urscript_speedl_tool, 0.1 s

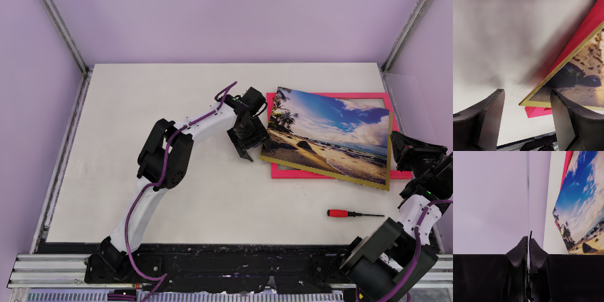R 442 752 479, 7 24 97, -3 97 -24, 1. L 91 937 539, 31 94 12, 87 -33 38, 57. Camera 968, -1 86 50, 100 1 0

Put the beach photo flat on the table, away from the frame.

speedl(in_tool([0.000, 0.000, 0.000, 0.00, 0.00, 0.00]), a=5) # right
rq_move(255) # right
speedl(in_tool([0.000, 0.000, 0.000, 0.00, 0.00, 0.00]), a=5) # left
rq_move(89) # left
